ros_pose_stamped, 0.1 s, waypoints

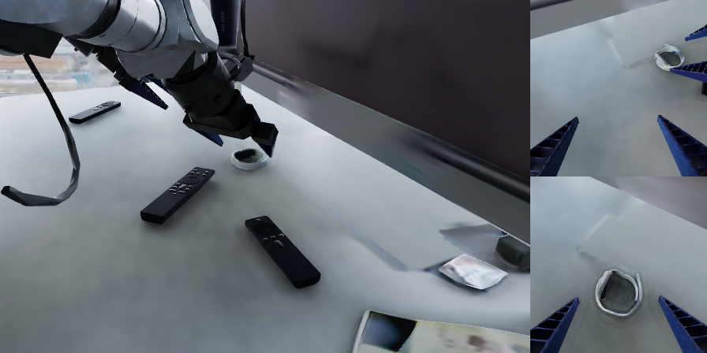R 530 -12 39, 57 41 -71, 58 -81 -1, 102. L 444 178 93, 69 -28 -67, -38 -93 0, 102. Camera 214 -710 348, 41 80 -43, 89 -45 1
right_pose: {position: {x: 0.5298, y: -0.0120, z: 0.0393}, orientation: {x: -0.881, y: -0.280, z: -0.363, w: 0.119}}
right_gripper: {position: 0.1025}
left_pose: {position: {x: 0.4443, y: 0.1780, z: 0.0925}, orientation: {x: 0.896, y: -0.176, z: 0.400, w: 0.080}}
left_gripper: {position: 0.1024}

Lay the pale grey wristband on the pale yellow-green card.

right_pose: {position: {x: 0.5409, y: -0.0080, z: 0.0251}, orientation: {x: -0.881, y: -0.279, z: -0.363, w: 0.117}}
right_gripper: {position: 0.1034}
left_pose: {position: {x: 0.4444, y: 0.1777, z: 0.0929}, orientation: {x: 0.896, y: -0.176, z: 0.400, w: 0.081}}
left_gripper: {position: 0.1031}
